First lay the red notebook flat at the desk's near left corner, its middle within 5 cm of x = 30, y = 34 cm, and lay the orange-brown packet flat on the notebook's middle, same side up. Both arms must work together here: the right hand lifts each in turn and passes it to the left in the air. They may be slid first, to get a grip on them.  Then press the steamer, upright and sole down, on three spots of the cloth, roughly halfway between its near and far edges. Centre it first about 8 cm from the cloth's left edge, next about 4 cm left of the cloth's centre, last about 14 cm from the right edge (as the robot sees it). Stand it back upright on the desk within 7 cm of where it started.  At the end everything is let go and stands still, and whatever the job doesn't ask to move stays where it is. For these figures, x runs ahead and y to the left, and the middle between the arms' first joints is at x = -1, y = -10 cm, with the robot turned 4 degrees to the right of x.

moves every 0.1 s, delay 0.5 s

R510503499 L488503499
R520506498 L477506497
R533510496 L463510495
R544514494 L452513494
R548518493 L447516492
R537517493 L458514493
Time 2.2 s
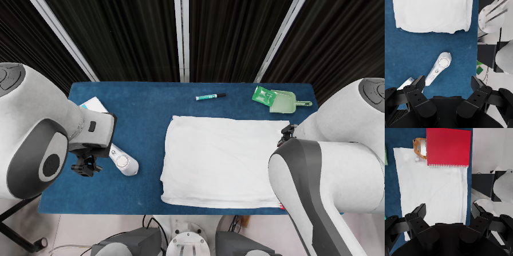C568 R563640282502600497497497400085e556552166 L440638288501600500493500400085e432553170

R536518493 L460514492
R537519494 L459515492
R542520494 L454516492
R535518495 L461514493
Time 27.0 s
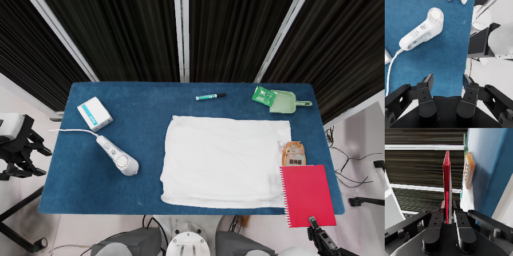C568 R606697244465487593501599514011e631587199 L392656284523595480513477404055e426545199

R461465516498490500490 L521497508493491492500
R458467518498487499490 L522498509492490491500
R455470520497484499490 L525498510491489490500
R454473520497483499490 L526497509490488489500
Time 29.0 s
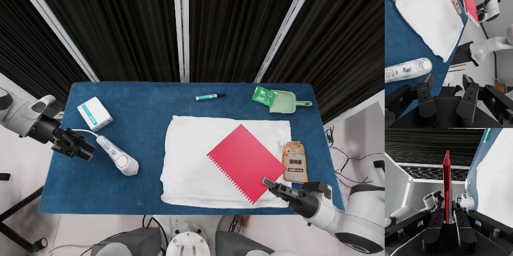C568 R559670274412492547496599509011e600559223 L424658293574558466531425441055e423549233

R464485521496483496490 L527495512489487487500
R469487518496485497490 L525494511490488488500
R467487520497484497490 L526495510489487487500
R465488521496483497490 L528495509489486486500
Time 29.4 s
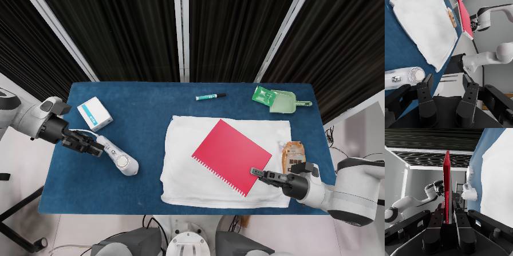C568 R549667281405494530496600507011e594558228 L431658295583546469529417453055e423551237

R470491517496485497490 L525494508490487488500
R468492518496483498490 L526494508490486487500
R469494518496482498490 L526493509490486487500
R473496515496483499490 L524492508490487487500
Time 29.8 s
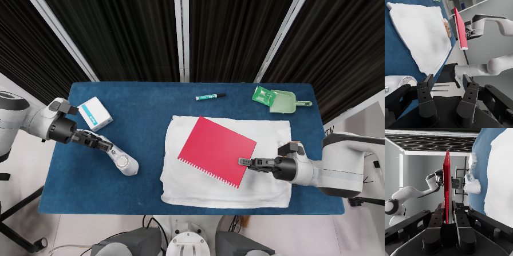C568 R539664288401496513497600506011e590558233 L437658298590535473525410465055e423553242

R476497514496484499490 L523492508491487488500
R481499511496486500490 L520492508491488489500
R485499508496488500490 L518492507492489489500
R489499505496490500490 L516491506493490490500
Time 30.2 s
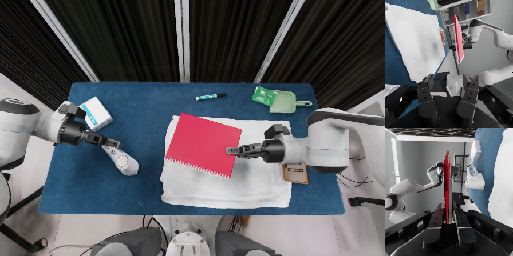C568 R529659296400499496499600505011e585558237 L444659300595524480519405477055e423555246

R492498502496491500490 L513491506495491491500
R496497499497493500490 L509491505497493493500
R497496498497494500490 L508491505497493493500
R497496497497494499490 L509491506496493493500
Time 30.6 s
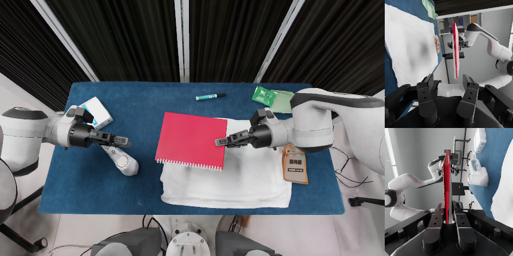C568 R521658302402500482499600504011e585561243 L450659302598514488513402488055e423556248

R496496497497494499490 L510491506495492493500
R494496498497493499490 L511492506495492492500
R494496497497493499490 L511492505496492493500
R497497496497494499490 L508492504497494494500
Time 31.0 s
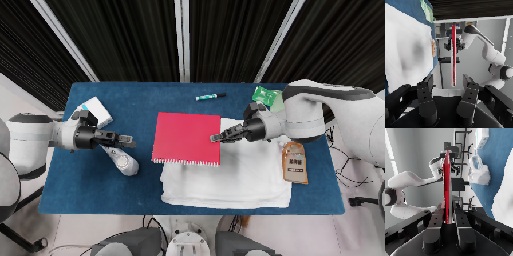C568 R518658305403500476499600503011e585564247 L454659303599509492508401494055e423557249

R499497495497496500490 L505492504499495495500
R501498494497497500490 L503491504499495496500
R503498493496498500490 L502491504500496496500
R503498493496498500490 L502491504500496496500
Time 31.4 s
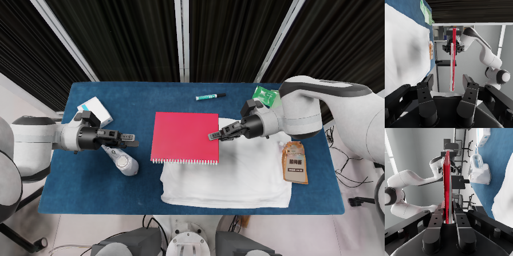C568 R516657306404500472500600503011e585565248 L456659304600505496505400498055e423557249

R503497493497498500490 L502491503500496496500
R503497494498498500490 L501492502500496497500
R503498496 L500494501500497498500
R502498498 L499495500
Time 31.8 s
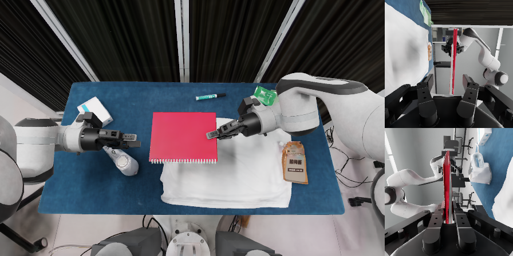C568 R515657307405500470500600503011e585566249 L457659304600504497504400500055e423557250

L500496500
L501496500
L501497500
L501497499
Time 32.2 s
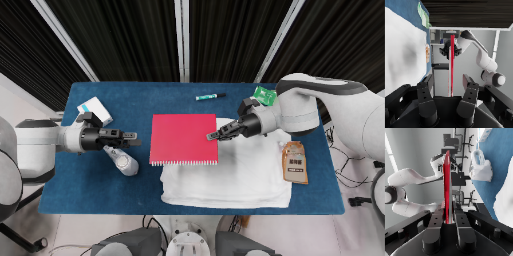C568 R516657305405500468499600501011e585566249 L458658305600501500501400500055e423557250

L501498499
hold
hold
L500502500
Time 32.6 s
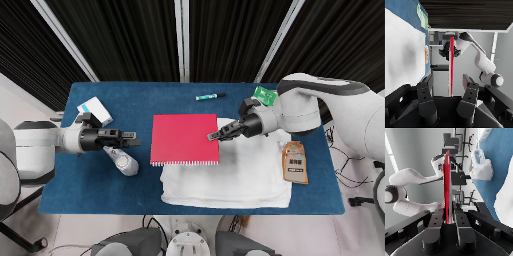C568 R516657305405499468499600500011e585566249 L457658305600500502500400500055e423557249

L499503500
L499503500
L499503500
L509502501
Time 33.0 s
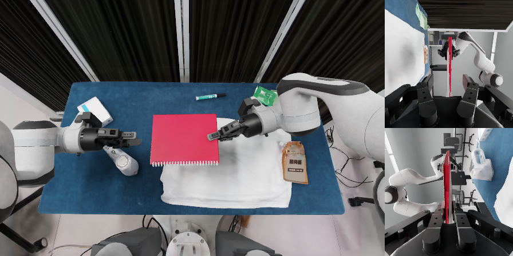C568 R516656305405499468499600500011e585566249 L458656305600500502500400500055e423556248

L520501501
L530499501
L535498500
L534497500
L524497499
L519497500
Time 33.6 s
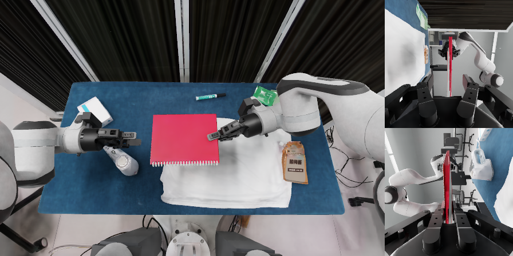C568 R516656305405499468499600500011e585566249 L458657305600500502500400500055e423556248

L515498501
L514499501
L514499501
L513499501
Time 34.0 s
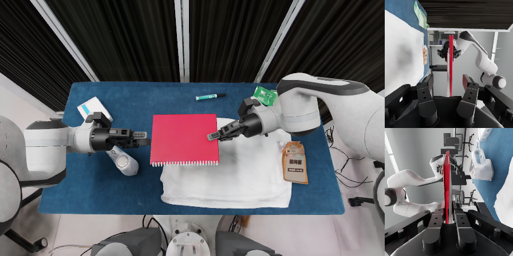C568 R516656305405499468499600500011e585566249 L467657305600500501500400500055e425555247

L513499501
L513499501
L513499501
L511499501
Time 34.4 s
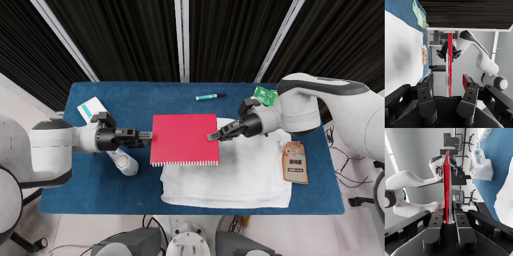C568 R516656305405499468499600500011e585566249 L471656305600500502500400500055e427554246

L508499500
L506499500
L504499501
L504499501
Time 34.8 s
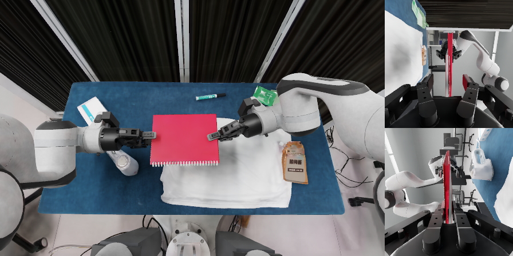C568 R516656305405499468499600500011e585566249 L473656305600500502500400500055e427554245

L504499501500500500460
L504499501500500500460
L503500500500501500460
L501500500500500500460
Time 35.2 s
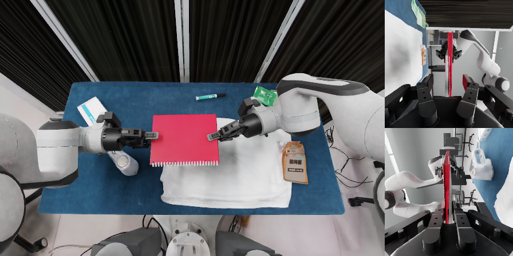C568 R516656305405499468499600500011e585566249 L475656305600500501500400500055e428554245

L499500500500500500473
L498500501500500500486
L498500501500500500489
L498500501500500500489
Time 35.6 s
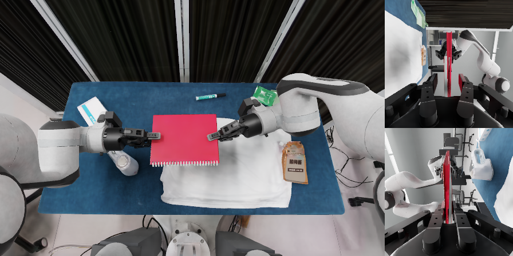C568 R516657305405499468499600500011e585566249 L476656305600500501500400500033e428554245

L498500501500500500489
L498500501
L499500501
L499500501
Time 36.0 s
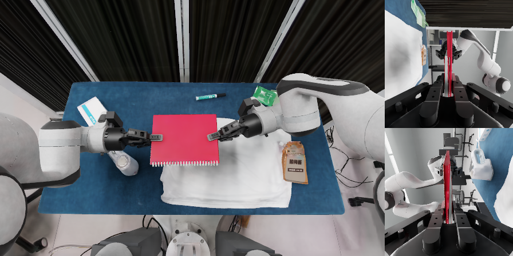C568 R516657305405499468499600500011e585566249 L476656305600501501501400500011e428554245

L499500501
L499499501
L499499501
L499499501
L499499501
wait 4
R500500500500500500527
R500500500500500500527
R500500500500500500527
R500500500500500500517
R500500500499500499506 L503500498
L504500497
L504500497
L504500497
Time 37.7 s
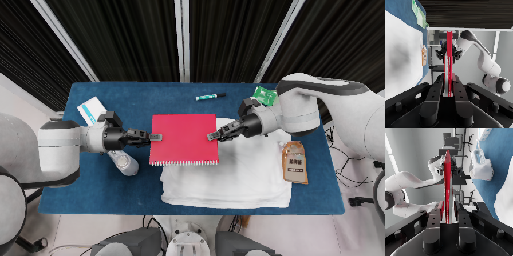C568 R516657305405499468499600500027e585566249 L475656305600501502501400500011e428554245

L504500497
L502500497
L501500498
hold
hold
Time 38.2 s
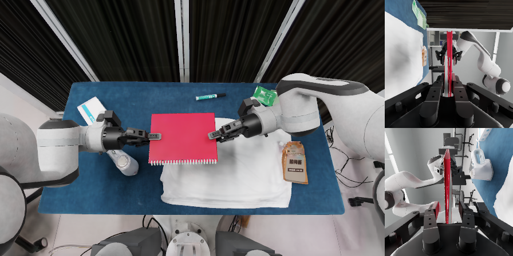C568 R516657305405500468499600500038e585566249 L475656306600501502501400500011e428554245

hold
R514500505
R527500509
R541501513
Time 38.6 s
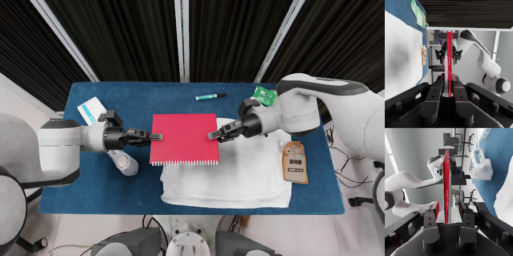C568 R516657305405500468500600500038e585566249 L476656305600501501501400500011e429554245

R549501516
R553502518
R541503515
R539508514500499503500 L492500497
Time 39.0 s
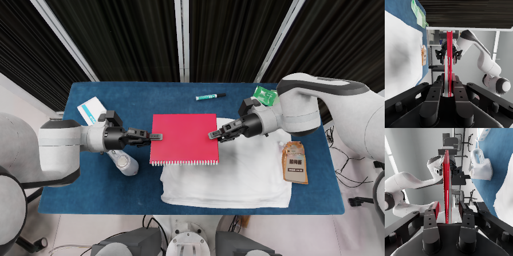C568 R517657305405500468500600499038e585566249 L476656305600501501501400500011e429554245

R540514513500498504500 L484500496
R544518513499498505500 L477501494
R537517512499498505500 L478500495
R540518513499498505500 L470500493501500501490
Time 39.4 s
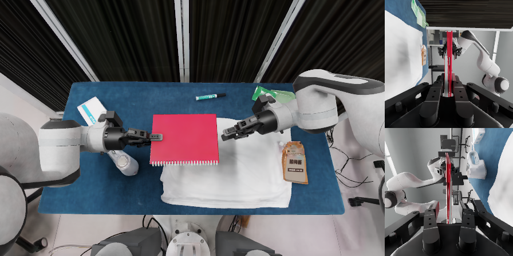C568 R530656308405503469503600500038e588566248 L476656305600501501501400501011e428554245

R543518512499498505500 L463501491
R548519513499498504500 L456501489
R540517512499498504500 L462499493501500501490
R541517512500499504500 L460500493
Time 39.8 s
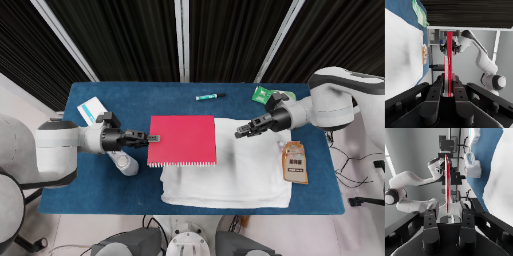C568 R541657310405504470504600501038e591568248 L473656304600501501501400501011e428554245

R542518511500498504500 L458501493501500502490
R547520511500498504500 L454501491
R538518510499498504500 L462501495
R535518510497501502500 L460501494
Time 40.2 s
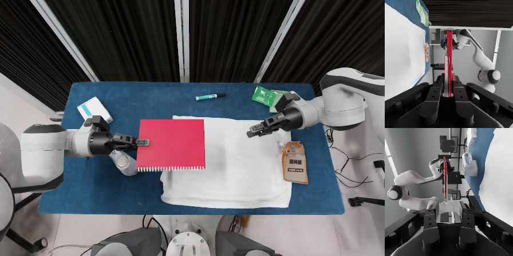C568 R552659312405503469503600500038e597573250 L464657301600502501502400501011e425554244

R532519509495503501500 L458503493501502501490
R532519508494505499500 L453505491
R525516506496504500500 L462506495
R522515506495506499500 L459507495500501501490
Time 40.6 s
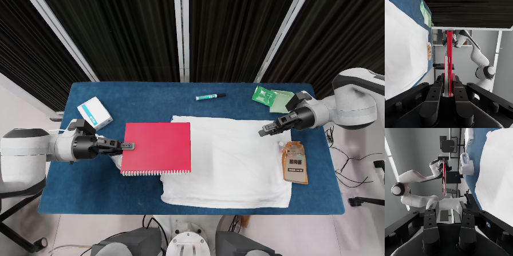C568 R563661313405503469503600500038e601578251 L453657298600504502504400501011e421554243

R518515506493508498500 L457508494
R517516507491510496500 L452508491500502501490
R512514507493509497500 L460507494
R510511507493511497509 L458507493500502501490
